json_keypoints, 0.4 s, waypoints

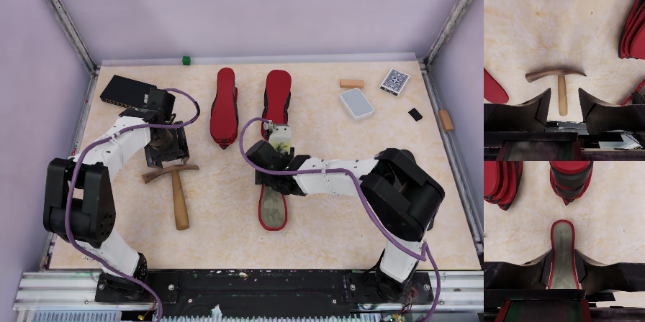R 306 -33 39, 68 6 -73, 1 -100 -7, 49. L 322 240 82, 30 1 -95, 21 -98 5, 61. Camera -165 15 956, 49 3 -87, 1 -100 -3
{"right": {"points": [224.9, -39.4, 127.0, 305.9, 1.8, 41.4, 306.8, -67.1, 36.9]}, "left": {"points": [285.9, 238.2, 196.4, 330.8, 200.1, 84.2, 313.9, 279.3, 79.9]}}

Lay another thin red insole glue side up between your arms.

{"right": {"points": [219.2, -47.1, 110.5, 301.4, -22.8, 22.8, 300.7, -72.8, 22.5]}, "left": {"points": [281.0, 238.7, 181.7, 319.9, 206.2, 65.8, 303.1, 284.5, 65.9]}}
